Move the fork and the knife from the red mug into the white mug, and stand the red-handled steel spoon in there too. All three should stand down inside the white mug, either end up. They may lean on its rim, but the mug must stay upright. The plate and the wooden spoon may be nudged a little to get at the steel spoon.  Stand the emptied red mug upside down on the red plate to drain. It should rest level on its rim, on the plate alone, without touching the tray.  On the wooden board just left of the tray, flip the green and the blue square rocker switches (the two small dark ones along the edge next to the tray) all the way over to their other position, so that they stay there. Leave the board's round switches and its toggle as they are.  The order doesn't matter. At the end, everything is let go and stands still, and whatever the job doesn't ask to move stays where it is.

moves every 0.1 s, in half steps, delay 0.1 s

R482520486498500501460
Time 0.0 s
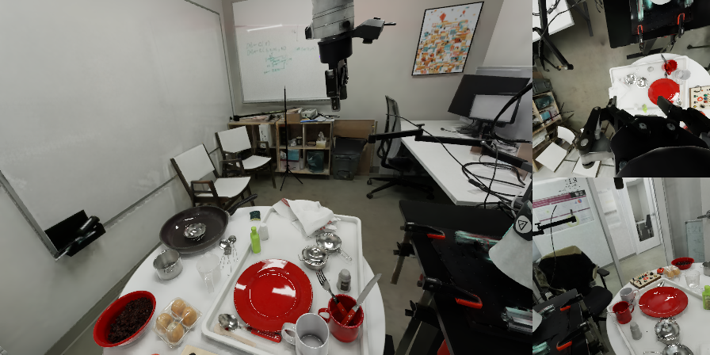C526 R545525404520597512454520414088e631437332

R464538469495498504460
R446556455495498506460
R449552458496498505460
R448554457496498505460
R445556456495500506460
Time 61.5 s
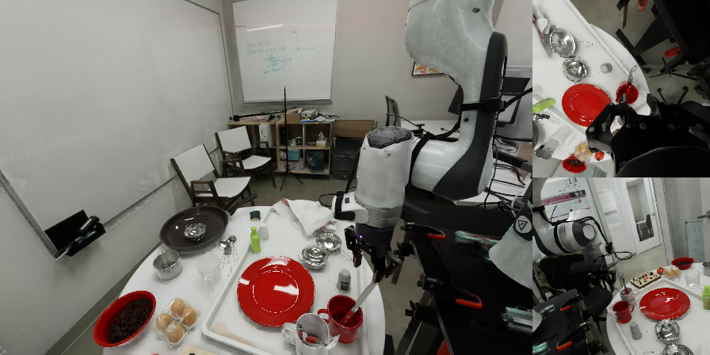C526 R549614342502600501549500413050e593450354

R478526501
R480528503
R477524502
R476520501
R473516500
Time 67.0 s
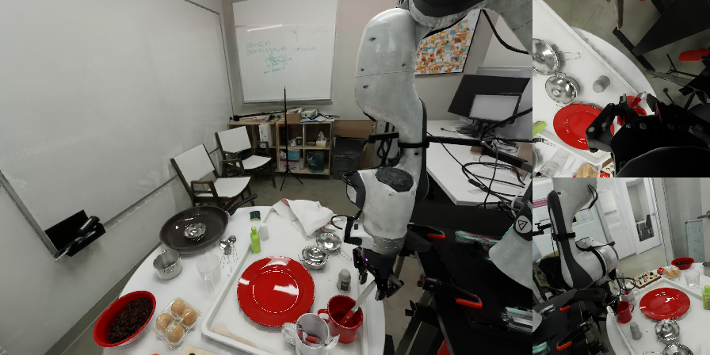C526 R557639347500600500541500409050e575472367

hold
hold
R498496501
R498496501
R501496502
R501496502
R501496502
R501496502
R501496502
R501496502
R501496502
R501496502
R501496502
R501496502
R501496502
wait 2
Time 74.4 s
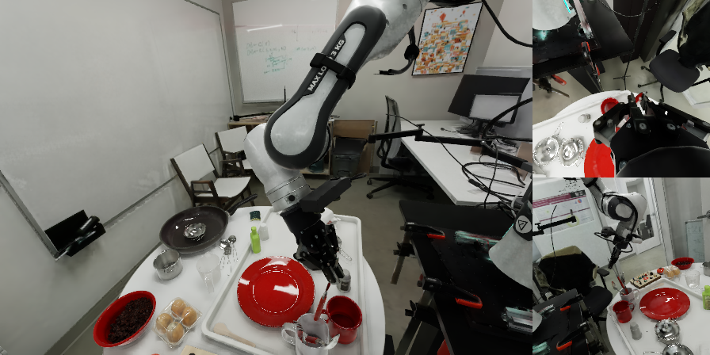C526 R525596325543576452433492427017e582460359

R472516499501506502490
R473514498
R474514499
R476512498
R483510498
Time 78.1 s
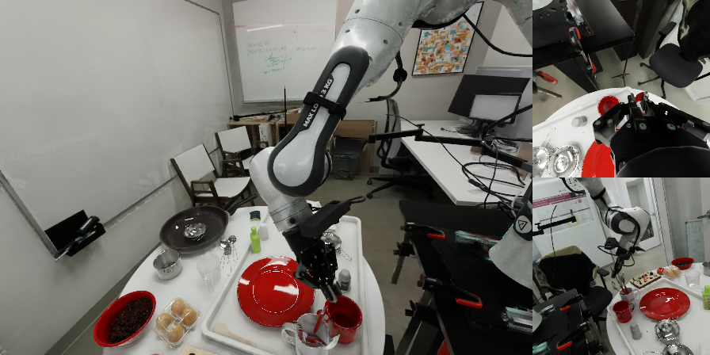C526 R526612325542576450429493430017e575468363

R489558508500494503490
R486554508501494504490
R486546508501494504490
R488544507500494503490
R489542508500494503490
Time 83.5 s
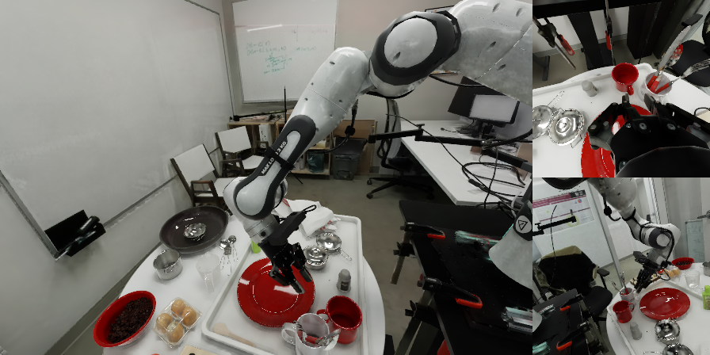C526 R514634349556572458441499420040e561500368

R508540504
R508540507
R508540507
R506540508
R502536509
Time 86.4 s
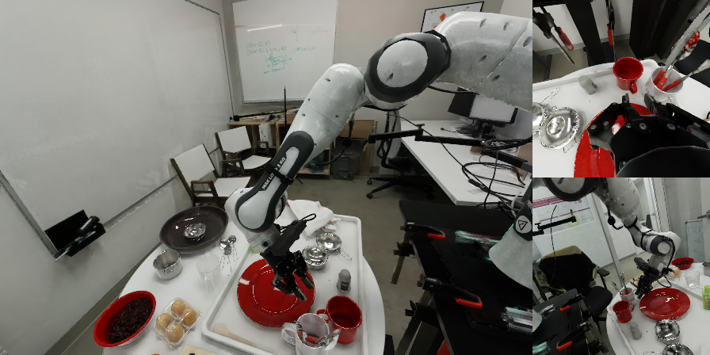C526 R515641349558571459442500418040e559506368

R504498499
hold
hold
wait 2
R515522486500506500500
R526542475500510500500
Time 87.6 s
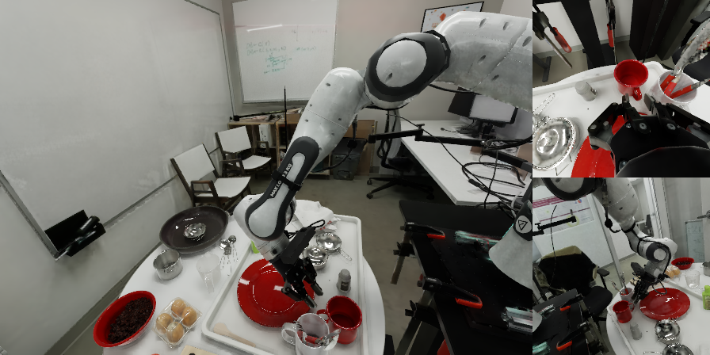C526 R522646346558570459442500419040e560506368

R504540479500508503500
R504532489501508502488
R505524496501508502488
R502520499501508502490
R503518500501506502500
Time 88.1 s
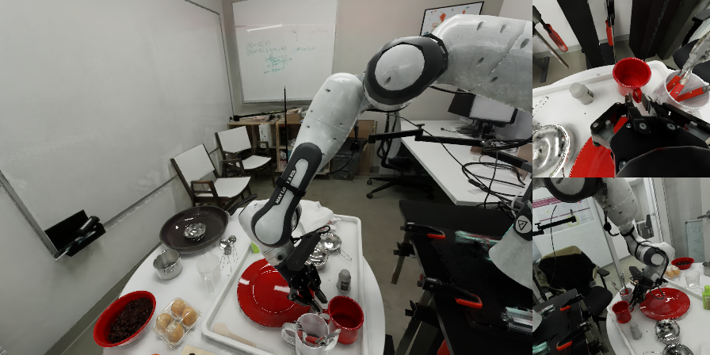C526 R525649345558570458441500419028e560507369

R507516502500506503500
R506514501
R508514504
R509512506
R512512506
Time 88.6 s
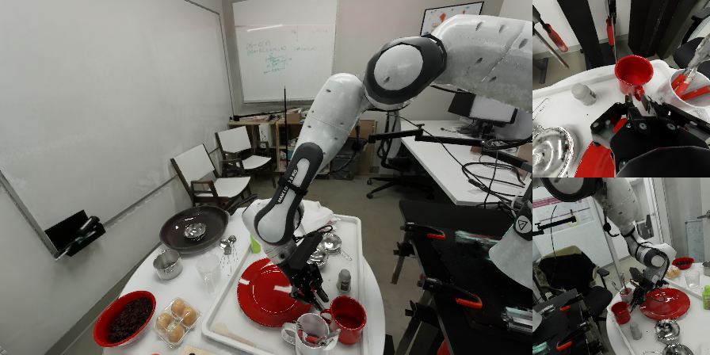C526 R526650347557570457439500420028e561507370

R510510503
R507510500
R505510496
R504510495
R501510494
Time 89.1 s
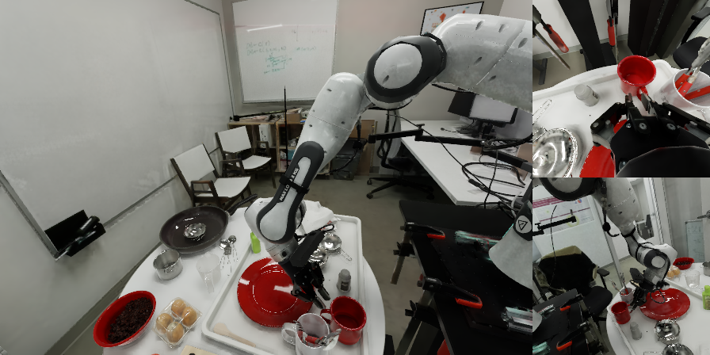C526 R527650348556570457439500421028e561506371

R501510494
R502510496
R502510496
R502510496
R499500498500500500512
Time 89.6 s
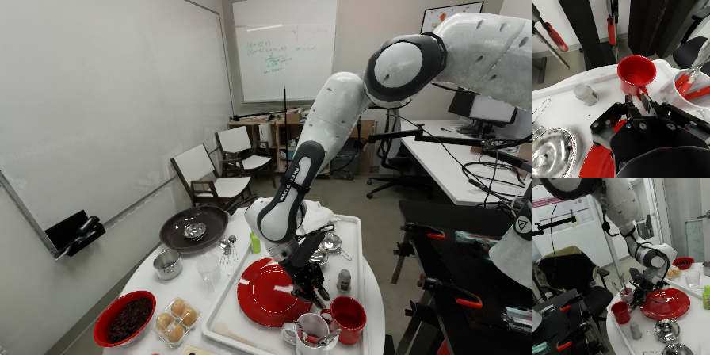C526 R527650348556571457439500421028e561506371

R497492502500500500512
R492484503500500500510
R484476505
R478474501
R476476495
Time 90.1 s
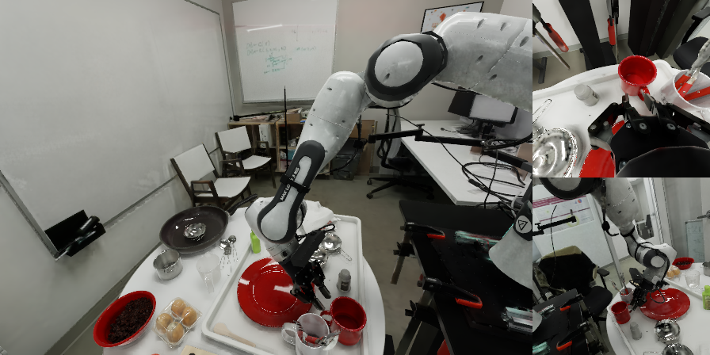C526 R527650348556571457439500421040e561506371

R476478488
R477482482
R476484481
R476484481
R475484484
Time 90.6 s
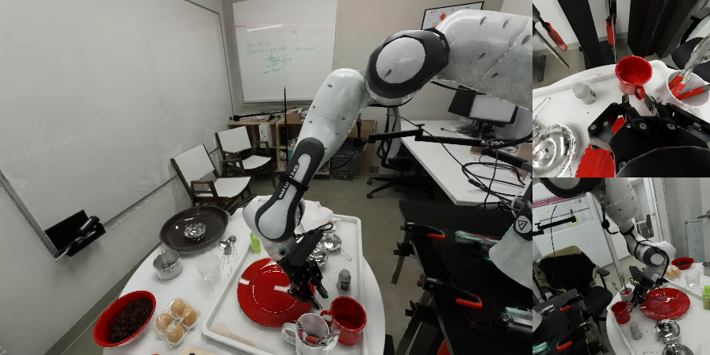C526 R525648347555571457440499420040e561505371

R476486488
R478486491501504494500
R481486494501504494500
R482486496501504494500
R484488495501504494500
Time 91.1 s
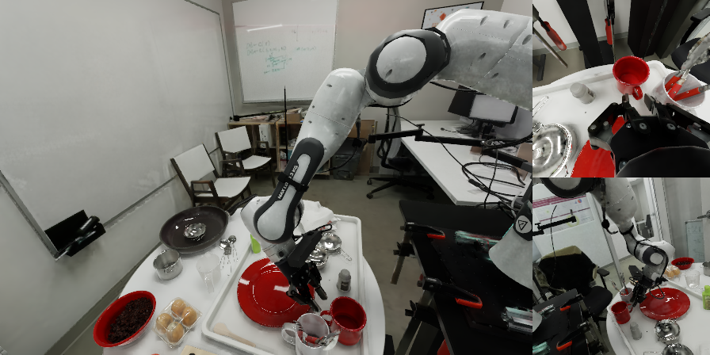C526 R524648346555572457441498420040e561505370

R484488495501504494500
R484490495501504494500
R488494494
R494500495
R499506498
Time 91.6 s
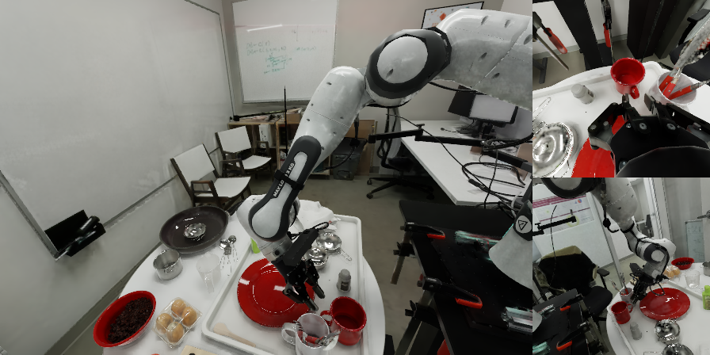C526 R522645345556571457439500421040e560505369

R502508499
R503508500
R501506502
R501504502
hold
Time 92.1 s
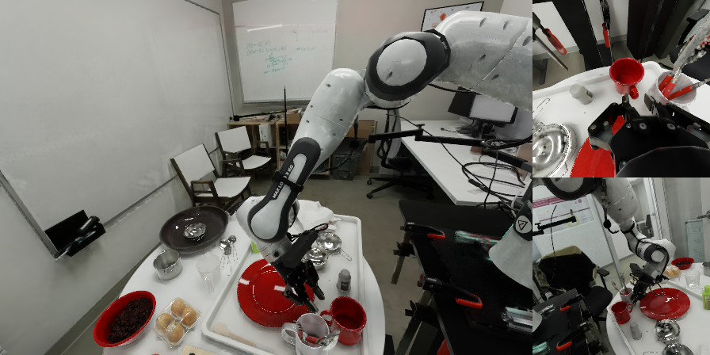C526 R522646345557570457439501421040e560506369

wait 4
R504506499500504503500
R509514496500506503500
R514518492500508503500
R514524489500510503500
R513524488501510502500
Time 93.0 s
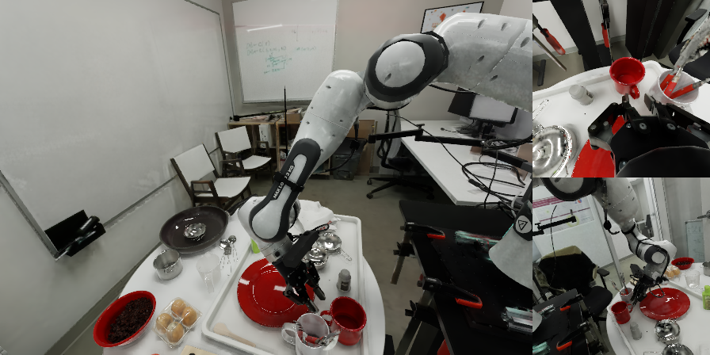C526 R523648345556570455437500422040e560507370

R512522489501510502500
R510520487502510503500
R509520488502510503500
R507516490502508503500
R505510494502504503500
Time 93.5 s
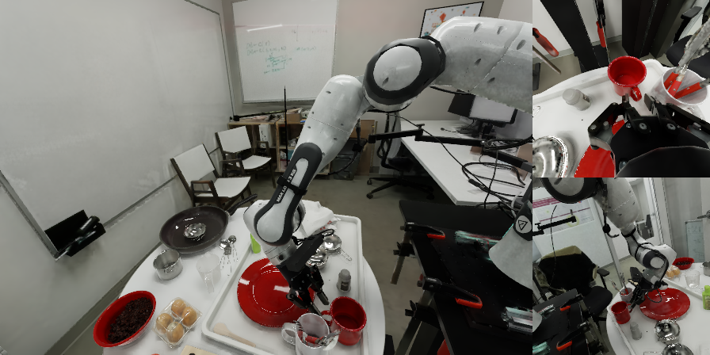C526 R525651343554569452433500426040e561508371

R504506495
R501504494
R501504494
R501504494
R502502496
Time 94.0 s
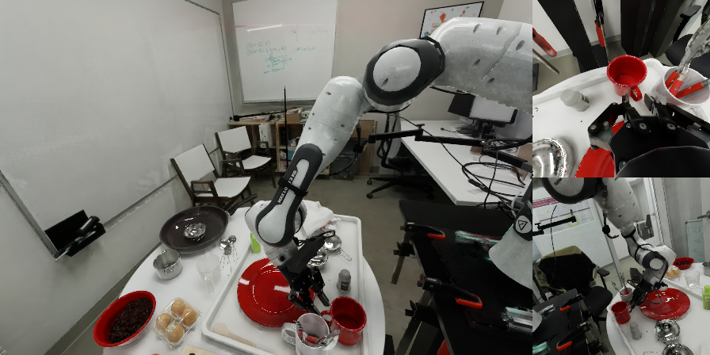C526 R525652343553570452433500426040e561508371

R502500496
R502496499
R500494500
R500492500
R498492501
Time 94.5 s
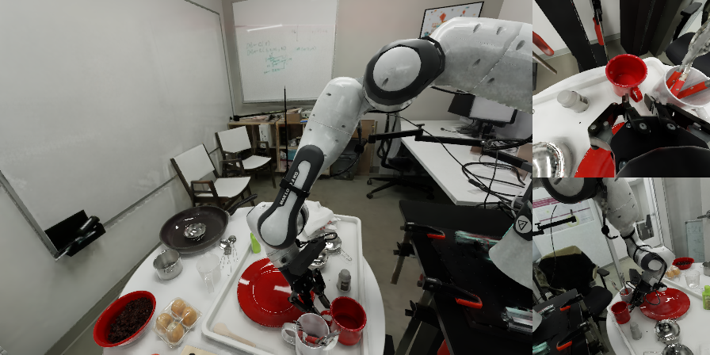C526 R525653343552571452432500426040e561508371

R500494500
hold
hold
hold
hold
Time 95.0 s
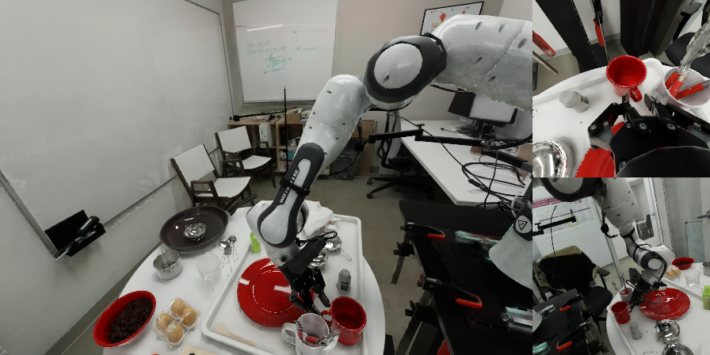C526 R526652343552571452433500426040e561507371

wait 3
R504500505500498500494
R510500510500494500494
R515500514500490500487
R519500518500488500492
R520500520498486501493
R522500523498484501500
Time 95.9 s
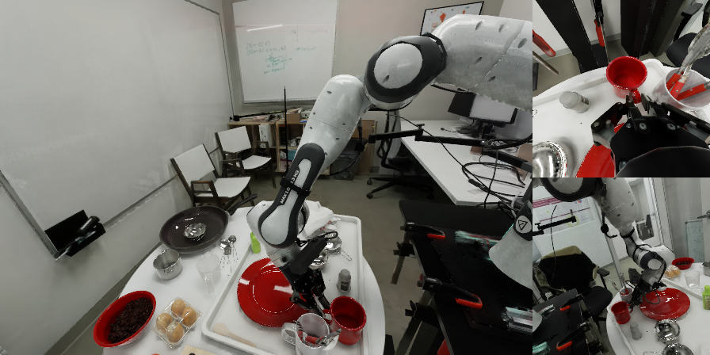C526 R526652343553571453433500425025e561507371

R525498526500484500500
R526498528500484500500
R521498524500486500500
R517496520500488500500
R513496518500488500500
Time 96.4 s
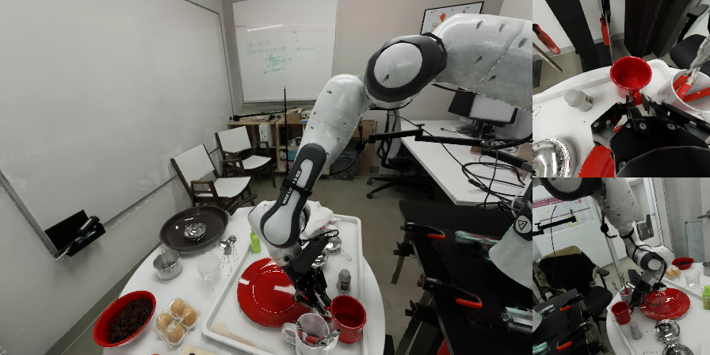C526 R528652344554571454436500423025e561506371

R512496516500488500500
R512498516500490500500
R512498516500490500500
R510498513499492498500
R509498508499494498500
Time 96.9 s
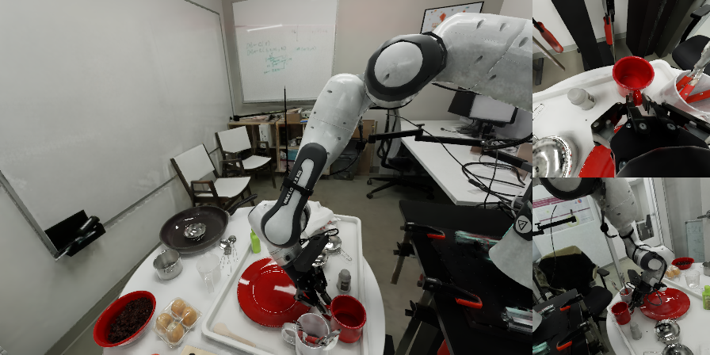C526 R529652346555571456438500422025e561506371

R505498504
hold
hold
hold
hold
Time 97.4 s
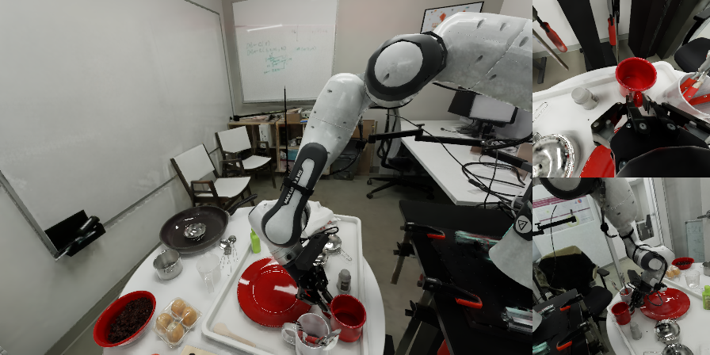C526 R530652346556570457440499420025e561506371

hold
R497500500500500500474
R497500500500500500474
R497500500500500500476
R497502500500500500487
R497502500500500500488
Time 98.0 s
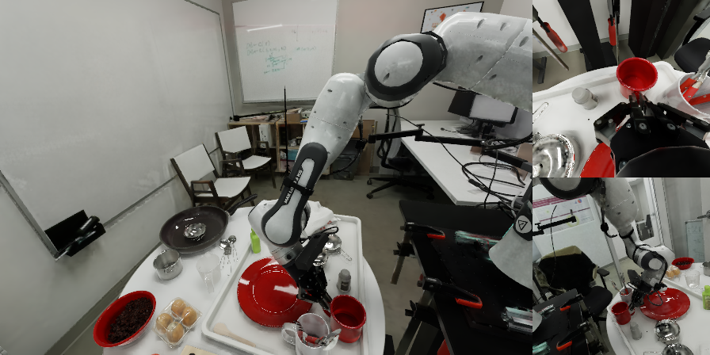C526 R530652346556570457440499420012e561505371

R497502500500500500488
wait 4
R502478499
R503456500
R489438506506494508490
R477426510509488516490
R465424514514478525490
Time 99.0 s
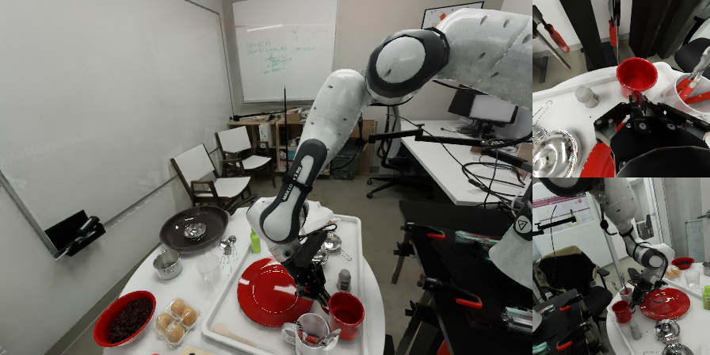C526 R528648348556571458441500419012e562503370

R455430516518470534490
R452440516520466540490
R452446516518464541490
R459454516514464542490
R464458515510466543490
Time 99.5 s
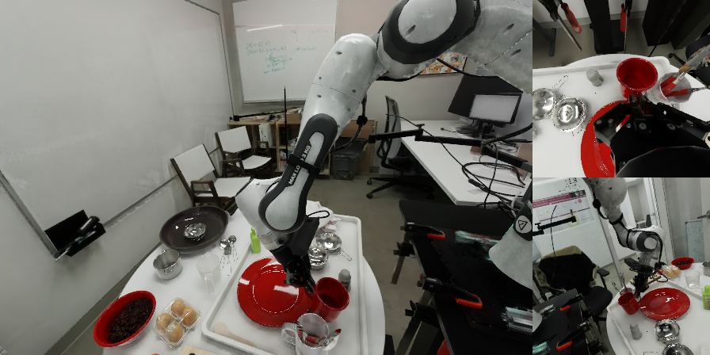C526 R517638352547585476457499410012e563490366

R469466516504466545490
R474472515499466546490
R476478515495464546490
R481480514490464547490
R481480514488464547490
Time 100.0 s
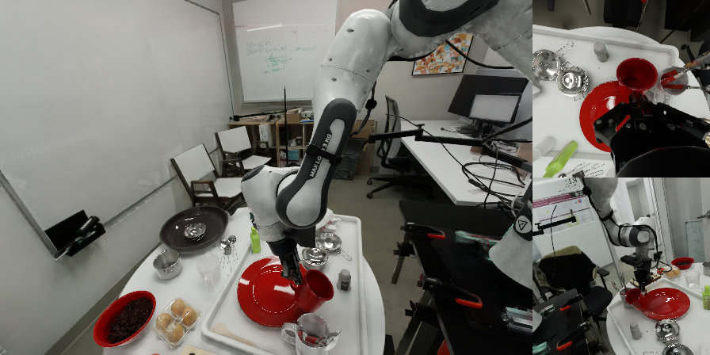C526 R508634356526596488482492402012e567481365

R482480513486464548490
R480480513486464548490
R480480510486464548490
R477478510489466548490
R476480508487466550490
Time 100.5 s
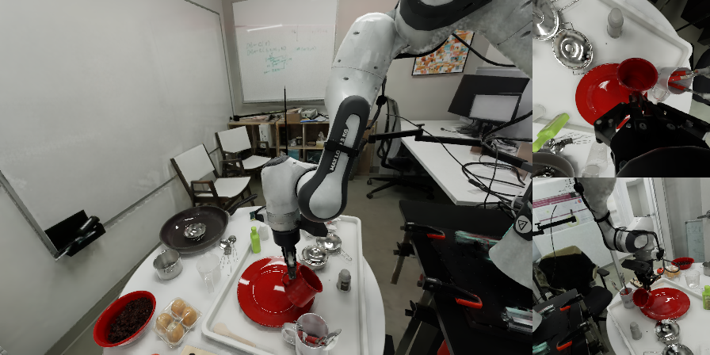C526 R504634360504599484509484402012e574480373

R475482506487466550490
R473486508484464549490
R470490507484464549490
R467490510484466552490
R463492510484466552490
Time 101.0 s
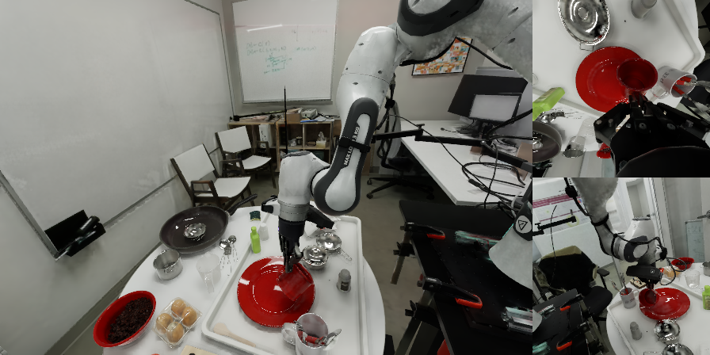C526 R501633365484596477536484408012e583484385

R460490510482468553490
R454488512482468553490
R448488517482468556490
R442488523483470558490
R444490525482470556490
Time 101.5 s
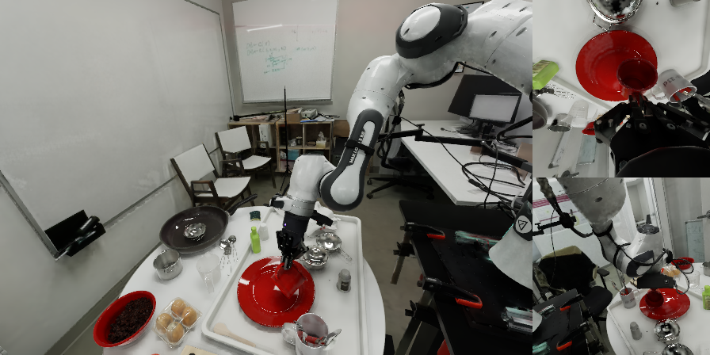C526 R499634368469588464561489421012e597498401

R447496522484476549490
R446502521487482542490
R450504513490492533490
R455504506494498525490
R458498504496502518490
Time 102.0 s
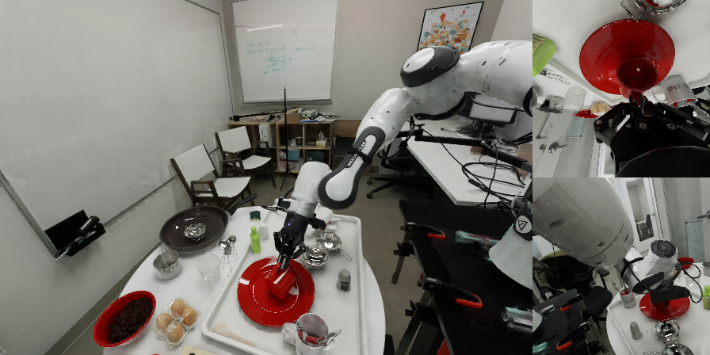C526 R496639371459578453572496431012e610516409

R464492505498502514490
R467488510498504511490
R473492510500504510490e497512500
R476496511500504510490e496510498
R477498510499504508490
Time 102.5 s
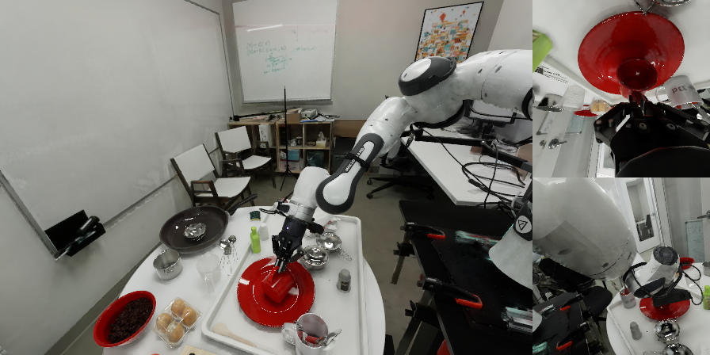C526 R495641370458577452573497431012e610521409

R477498510499504508490
R477498510500504507490
R477498510500504507490
R477498510500504507490
R477498510500504507490
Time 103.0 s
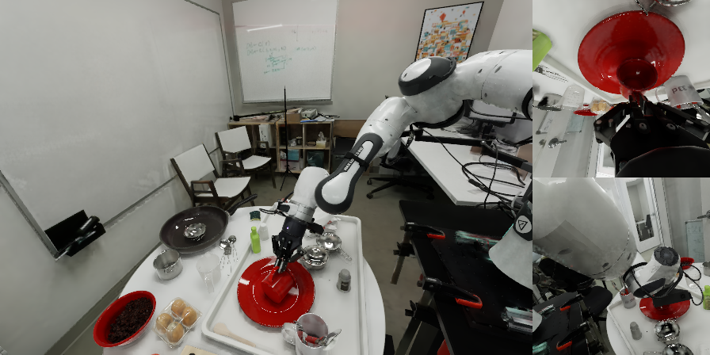C526 R495641370458577451573497432012e610521409

R477498510500504507490
R477498510500504507490
R477498510500504507490
R489498506501504504490
R500498500500502503490
R502498499
R502498499500502503515
R503498500500502503515
R502498499511502492515
R500498500522502483506
R497496502535502474500
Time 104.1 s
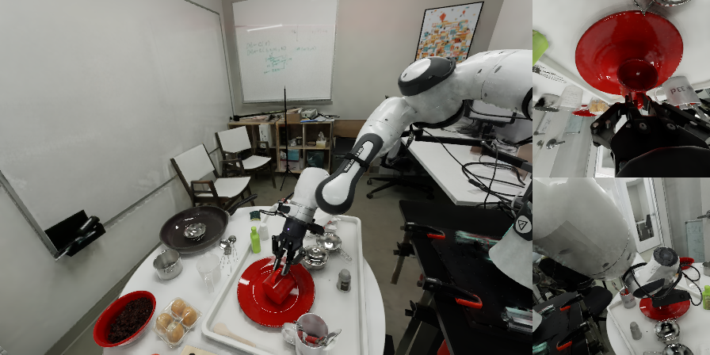C526 R495641369459577451574496432028e607519408

R494494509546502468500
R497496510552502463500
R498494511552502463500
R500494513551504464500
R498494514549506466500
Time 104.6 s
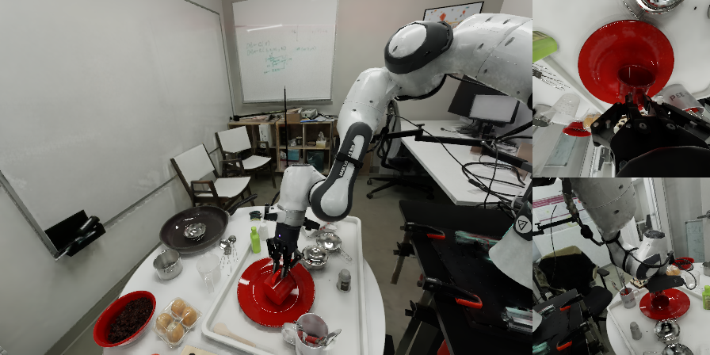C526 R495642367478593471575497434027e585500395

R499494516546506465500
R499494516545506466500
R496492515544506465500
R496492511543506468500e438482391
R493490508543504468500e443494398
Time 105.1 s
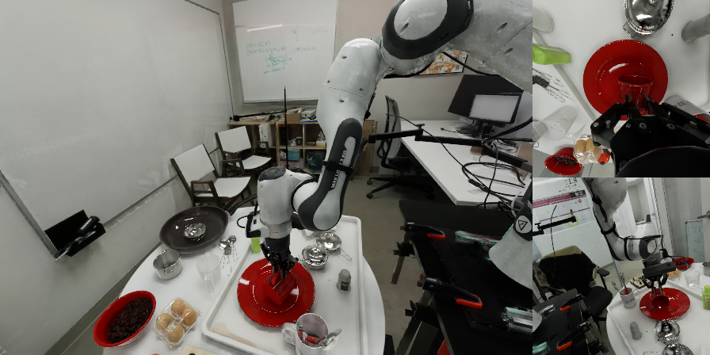C526 R496642368503600499574498433027e568489372

R491490504543504468500
R490490500542504469500
R490494500542506469500
R489502498540506467500
R490512497539506468500
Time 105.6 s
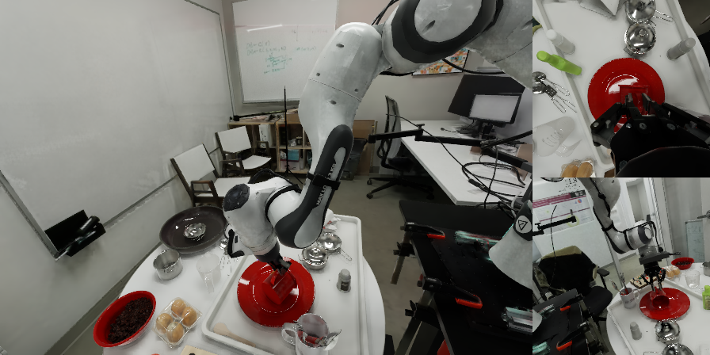C526 R496638369528591530575499433027e558491353

R489522496539506468500
R489528496539506468500
R489530496538506467500
R488532494538506467500
R488534494526506478500
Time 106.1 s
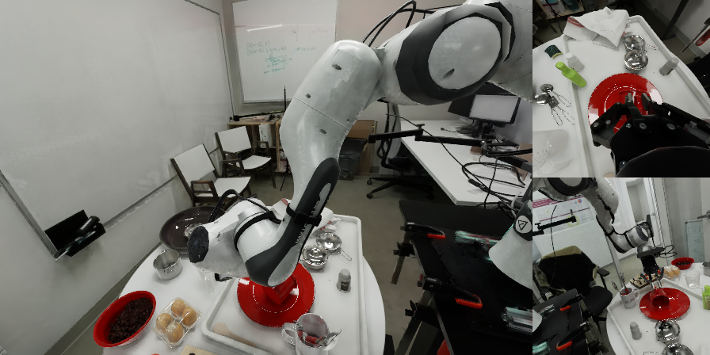C526 R496635369547571552574499433027e551503340

R489538496514506489500
R493536498503506498500
R498530504497506500500
R501524504496506501500
R503522500496506501500
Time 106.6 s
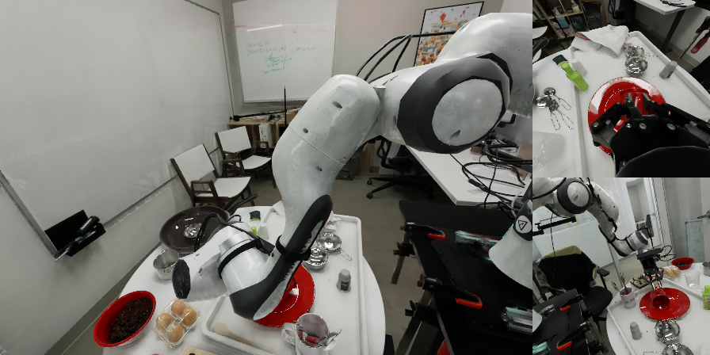C526 R494638369551564557574502433027e549514334

R503520498494504499500
R505516496
R503510498
R502504496
R500500497
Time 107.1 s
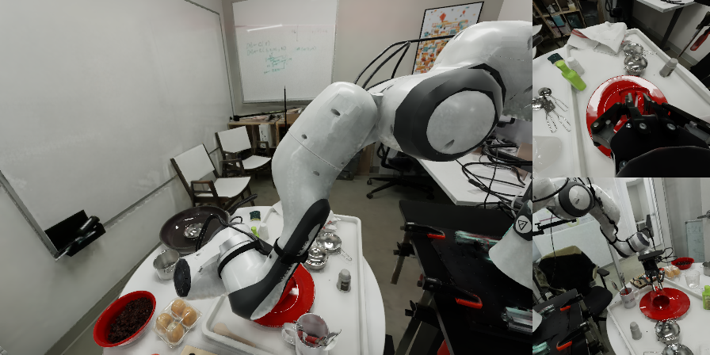C526 R494640369552565555573500432027e549516335

R499498496
hold
hold
hold
hold
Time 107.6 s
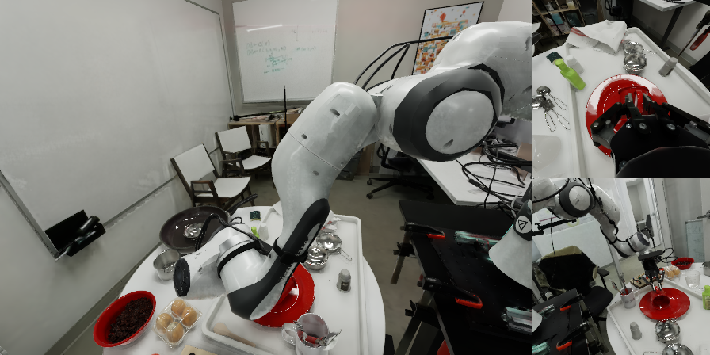C526 R494640369552566555573500431027e549517335

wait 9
R501498502500500500473
R501498502500500500473
R501498502500500500475
R503498500500500500486
R503498500500500500488
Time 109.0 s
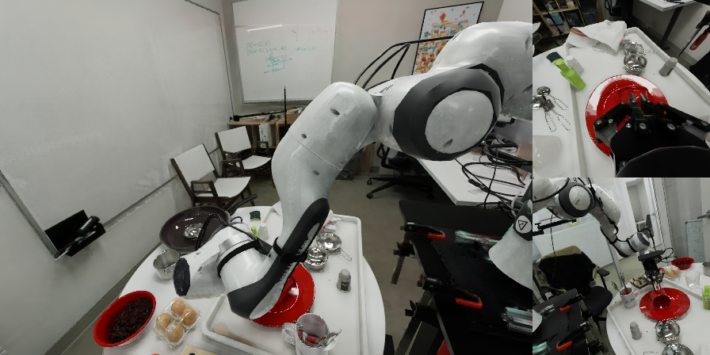C526 R494640369552566555573500431012e549516335

R502498499500500500488
R500498500500500500488
hold
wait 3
R505490506488498511490
R510478510477496522490
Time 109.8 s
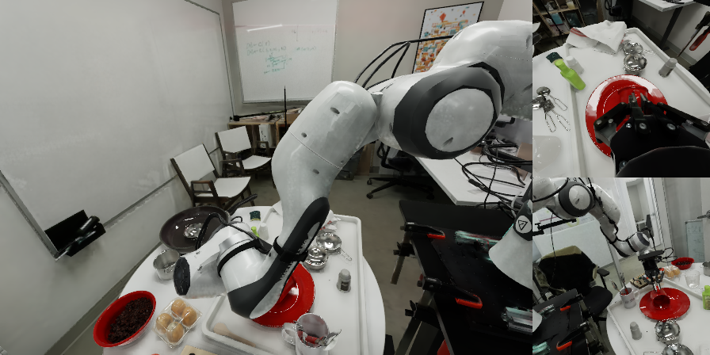C526 R494640369552566554573499432012e550513337

R513470518467494532490
R518464521460494537490
R527466522458494537490
R530472520459492536490
R529482516459492536490
